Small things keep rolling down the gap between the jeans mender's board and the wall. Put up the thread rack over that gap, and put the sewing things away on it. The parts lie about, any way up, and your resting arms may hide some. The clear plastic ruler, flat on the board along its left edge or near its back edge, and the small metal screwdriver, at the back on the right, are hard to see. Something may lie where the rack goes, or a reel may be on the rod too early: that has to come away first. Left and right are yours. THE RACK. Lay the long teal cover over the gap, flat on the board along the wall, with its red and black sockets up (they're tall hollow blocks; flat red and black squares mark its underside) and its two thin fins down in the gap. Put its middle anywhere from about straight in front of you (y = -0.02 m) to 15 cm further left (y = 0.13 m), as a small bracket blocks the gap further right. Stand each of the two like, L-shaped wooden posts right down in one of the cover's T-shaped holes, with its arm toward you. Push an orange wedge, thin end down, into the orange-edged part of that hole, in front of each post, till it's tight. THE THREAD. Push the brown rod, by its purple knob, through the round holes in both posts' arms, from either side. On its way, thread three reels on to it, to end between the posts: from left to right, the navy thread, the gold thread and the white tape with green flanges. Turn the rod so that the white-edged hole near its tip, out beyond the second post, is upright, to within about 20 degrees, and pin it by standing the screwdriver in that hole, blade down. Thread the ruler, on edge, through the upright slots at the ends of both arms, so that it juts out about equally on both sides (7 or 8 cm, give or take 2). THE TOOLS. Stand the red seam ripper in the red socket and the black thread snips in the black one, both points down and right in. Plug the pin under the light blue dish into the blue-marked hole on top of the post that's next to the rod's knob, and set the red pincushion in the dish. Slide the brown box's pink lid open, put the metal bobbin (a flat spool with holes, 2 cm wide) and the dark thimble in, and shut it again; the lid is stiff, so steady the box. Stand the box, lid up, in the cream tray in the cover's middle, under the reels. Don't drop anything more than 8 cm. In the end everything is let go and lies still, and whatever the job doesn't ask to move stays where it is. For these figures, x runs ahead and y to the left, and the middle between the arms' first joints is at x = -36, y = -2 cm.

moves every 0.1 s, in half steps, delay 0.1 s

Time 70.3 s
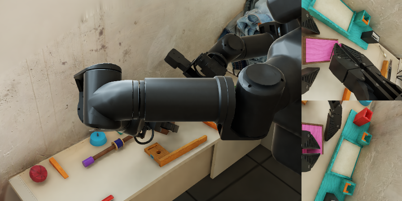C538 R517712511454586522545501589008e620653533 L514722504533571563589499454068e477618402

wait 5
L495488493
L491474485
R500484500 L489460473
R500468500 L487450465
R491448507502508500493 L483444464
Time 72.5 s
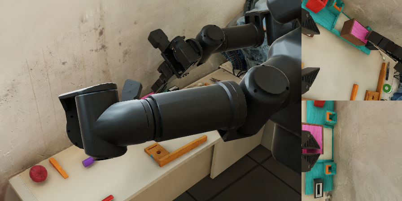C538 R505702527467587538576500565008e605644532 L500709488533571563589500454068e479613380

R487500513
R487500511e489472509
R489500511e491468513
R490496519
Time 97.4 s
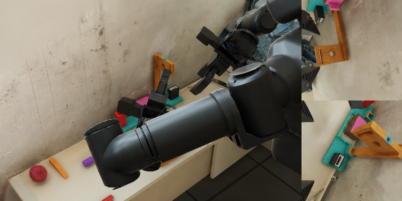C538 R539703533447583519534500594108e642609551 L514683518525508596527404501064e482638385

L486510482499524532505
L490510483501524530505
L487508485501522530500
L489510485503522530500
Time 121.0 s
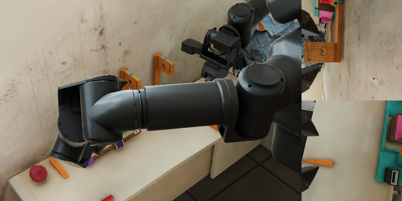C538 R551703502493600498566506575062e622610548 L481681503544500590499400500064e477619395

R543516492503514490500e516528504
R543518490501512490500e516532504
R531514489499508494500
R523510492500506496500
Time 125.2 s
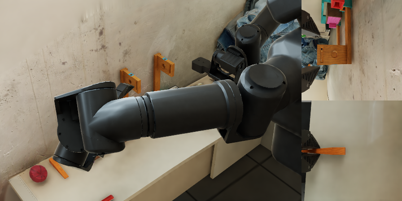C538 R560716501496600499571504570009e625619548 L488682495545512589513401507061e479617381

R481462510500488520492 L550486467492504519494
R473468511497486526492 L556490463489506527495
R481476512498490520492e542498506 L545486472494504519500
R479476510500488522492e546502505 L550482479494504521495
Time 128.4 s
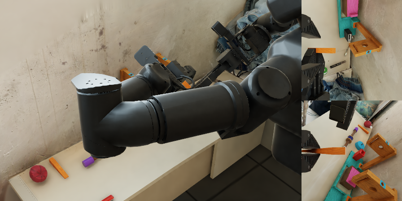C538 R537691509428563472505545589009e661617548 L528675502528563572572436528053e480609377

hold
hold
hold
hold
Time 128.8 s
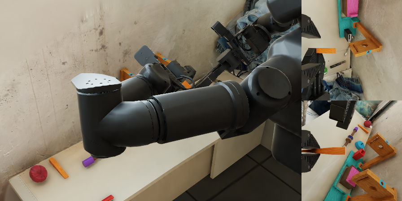C538 R537690509428563473505545589009e661617548 L528675502528563572572436528053e480609378

hold
L505510509500500502494
L508520519500500502494
L514526523498502502493
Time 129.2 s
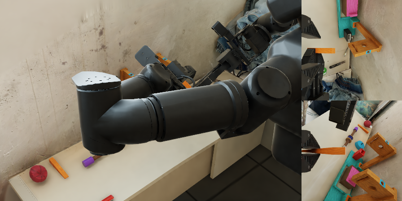C538 R537691509428563473505544589009e661617548 L529677504528563572572437528049e479608381

L510526523500502502495
L508518517
L505516513
L505512515
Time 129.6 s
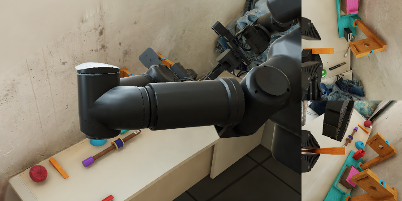C538 R537691509428563473505544589009e661617548 L530681508528564572573437528045e478607388

L505510513
L503506508
L503506508
L503508510
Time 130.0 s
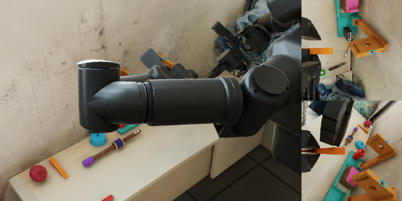C538 R537691509428563473505544589009e661617548 L531683510528564572573437528044e477608392

L503510510
L501508510
L499502506500500500460
L500500502500500500460
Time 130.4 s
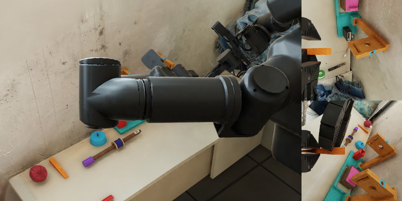C538 R537691509428563473505544589009e661617548 L532684512528564572573437528035e477608395

L500500500500500500465
L500500500500500500485
L500500500500500500487
L500500500500500500487
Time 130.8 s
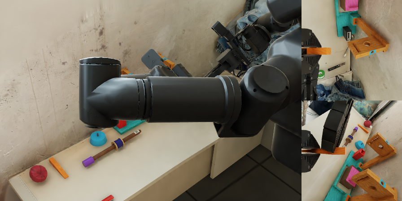C538 R537691509428563473505544589009e661617548 L532684512528564572573437528013e477608395

L500500500500500500487
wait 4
R500500500500500500518
R500500500500500500518
R500500500500500500515
R500500500500500500506
hold
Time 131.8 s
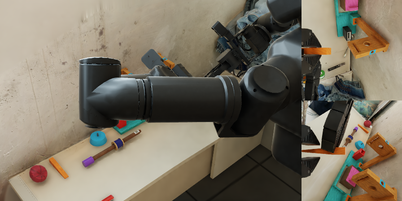C538 R537691509428563473505544589025e662617548 L532684512528564572573437528013e477608394

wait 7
R508492503 L483500490501496506490
R518484506 L468498481505490515490
R527470509 L455498469506484523490
R533464511 L451500463507484527490
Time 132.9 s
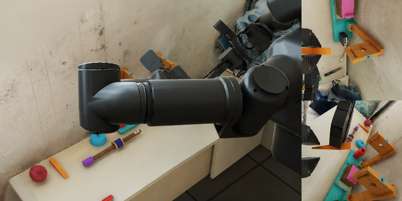C538 R540689510428564473506544590025e664616547 L527684509518564574576443530014e477609391

R527468511 L453500463509482529490
R521474506 L457502464507480529490
R510484499 L465504464507482527490
R502492498 L463504466507482527490
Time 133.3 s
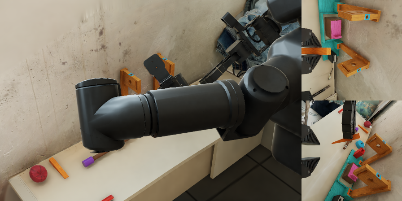C538 R545684513428564473506544590025e671614544 L515683502490559580584461538014e478614384

R500496496 L463514466507480527490
R500498496 L465520468507480529490
R500498496 L473538473505482529490
R498498496 L474548477505482529490
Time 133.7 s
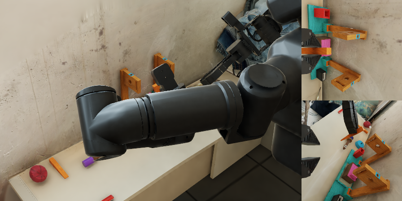C538 R545684513428564473506544590025e672614544 L506685497466548581584478549014e478622388

R498498496 L480558484505482529490
L481560492507482529490
L471552513507482529490
L457542528507480531490e524576541
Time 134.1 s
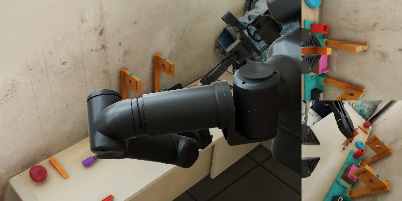C538 R545684513428564473506544589025e672614544 L501696495446535577580493560014e480634400

L453520546506488521490e518550518
L451512549501492508490
L452496554503496506490
L461494550501498506490
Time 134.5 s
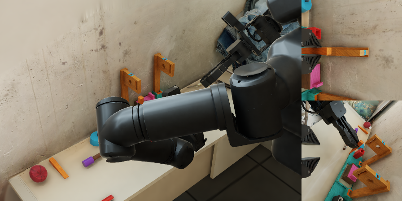C538 R545684512428564473505544589025e672614544 L492699505438527574576499565014e482641405

L464496541e502508496
L470494535e503510490
L472500521
L480500518
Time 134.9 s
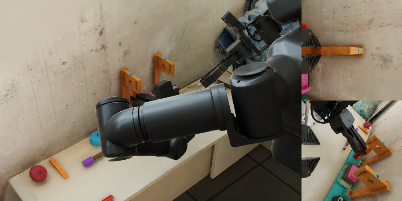C538 R545684512428564473505544589025e672614544 L485698512437526573576500565014e482642406

L489500513
L491498513
L489498513
L489496513
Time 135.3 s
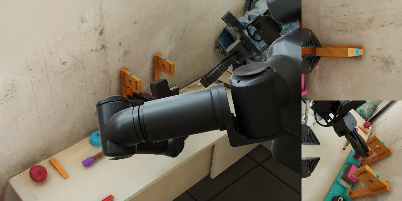C538 R545684512428564473505544589025e672614544 L484698514437526573576500565014e483642407

L489496513
L491496513e503506494
L491498511e503508494
L494502503
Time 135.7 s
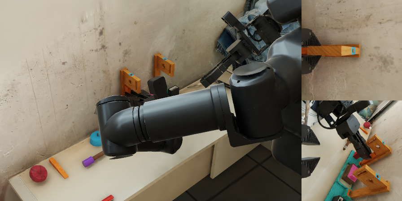C538 R545684512428564473505544589025e672614544 L482698517437526573576500565014e483642408

L496502500
hold
hold
L498506502
L498512502498502498490
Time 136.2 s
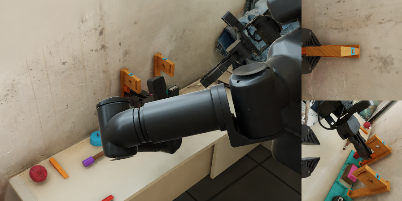C538 R545684512428564473505544589025e672614544 L481698517437526573576500565014e483643407

L500516502
L500514500
L500510500
L500512500
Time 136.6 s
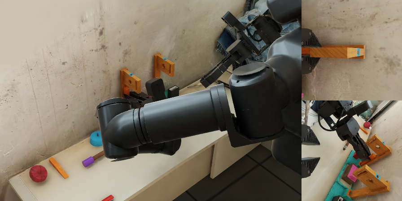C538 R545684512428564473505544589025e672614544 L481701517438527574576500564014e483644407

L498514500
L498512500
L500506500
hold
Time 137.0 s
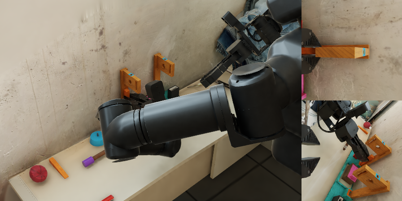C538 R545684512428564473505544589025e672614544 L481703517438527574577500564014e484645408

hold
hold
L498510502
L498518502
L500514500
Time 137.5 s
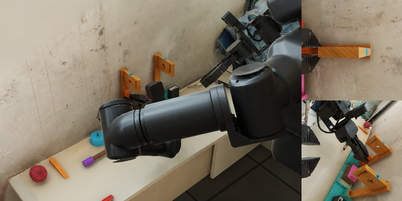C538 R545684512428564473505544589025e672614544 L481704518438527574576500564014e484645408

L500512500
L498512502
L498512502
L500510502
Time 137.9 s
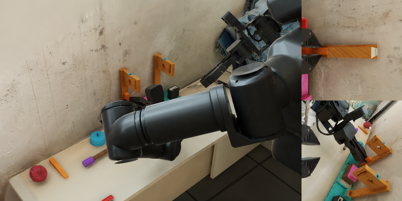C538 R545684512428564473505544589025e672614544 L481707518438527574576500564014e485647409

L500510500
L500510500
L500512500
L500512500
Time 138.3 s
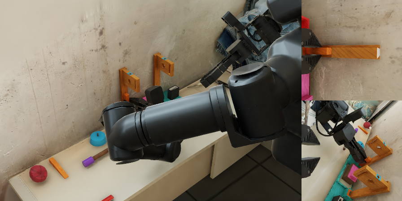C538 R545684512428564473505544589025e672614544 L480707518438526574576499565014e486648410

L500510498
L502510498
L502510496
L502510496
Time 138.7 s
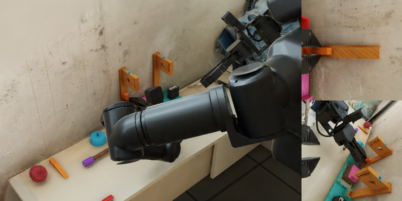C538 R545684512428564473505544589025e672614544 L480707518438526574576499565013e486648410

L502510498
L502510496
L502510496
L502510498
L502510496
L502510496
L502510498
L502510496
L500506498500500500490
L498500500
L498500500500500500514
L500502500498500500512
L500502500498500500510
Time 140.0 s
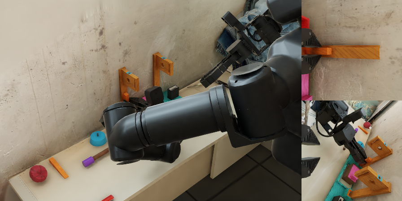C538 R545684512428564473505544589025e672614544 L480708518438525574576499565021e486648410

hold
hold
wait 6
L512500483
L525498470
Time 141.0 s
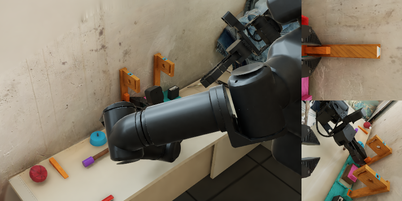C538 R545684512428564473505544589025e672614544 L480707517437525573576499565024e486648409

L543498456
L551496449
L537500468
L537498468
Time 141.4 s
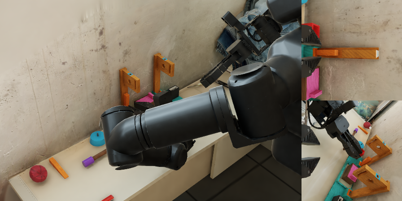C538 R545684512428564473505544589025e672614544 L488707509437526573576500565024e486649404

L545492454e506514462
L538500466e508516463
L510498459497500494500
L493490445495500493500
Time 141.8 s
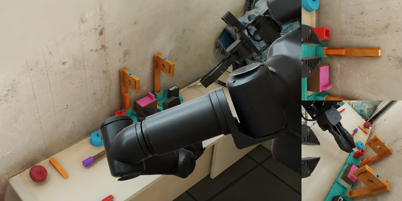C538 R545684512428564473505544589025e672614544 L492706500437528573576500565024e486649398

L496492461
L481494474493502491513
L461492470489502487513e491454431
L442488458487500487510e494444417
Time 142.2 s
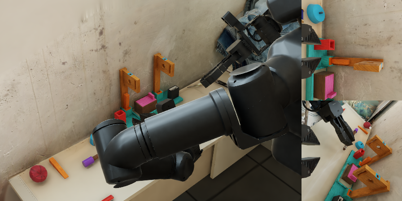C538 R545684512428564473505544589025e672614544 L487707491439537570576500565033e484643388

L468488477493502491500
L466486478491500491509
L459494468483502484508
L445484462483500484506
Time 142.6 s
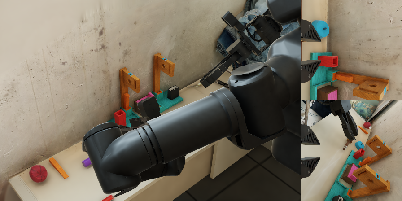C538 R545684512428564473505544589025e672614544 L480707485443548566576500565040e484634376

L447480467485500484510
L445480468483500484508
L448482473485500486506
L448478477487502487509
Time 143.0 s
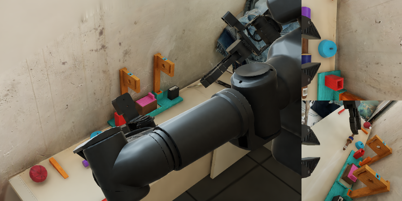C538 R545684512428564473505544589025e672614544 L468707475451566556575499566050e488624362

L443484470483500486508
L441480472485498490506
L442482472485500488500
L437486466483500484500
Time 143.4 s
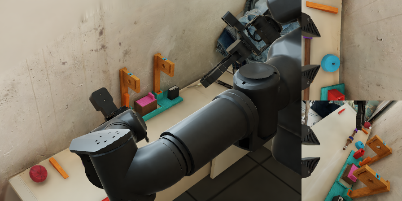C538 R545684512428564473505544589025e672614544 L459706467461579547576499566057e490620357

L433484467483498488500
L435484467485498488500
L437488468485500486500
L431486465485500488500
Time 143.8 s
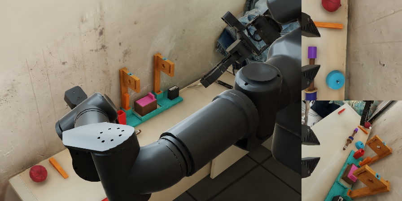C538 R545684512428564473505544589025e672614544 L448705458470589535575499566058e489618359

L454488481491500493500
L459498486494498495500
L465508484494500495500
L462508482492500495500
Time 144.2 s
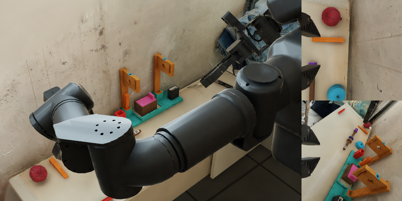C538 R545684512428564473505544589025e672614544 L439705453475592529575499566058e486617363

L469504489494500495500
L473502493
L482500496498500500500
L492506501
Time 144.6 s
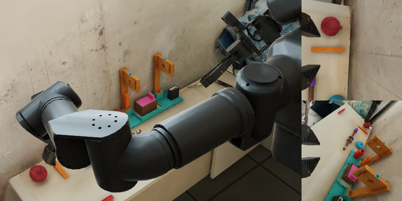C538 R545684512428564473505544589025e672614544 L435707450478594526575499567058e485617365

L493510507
L493512505
L496516504
L496514504
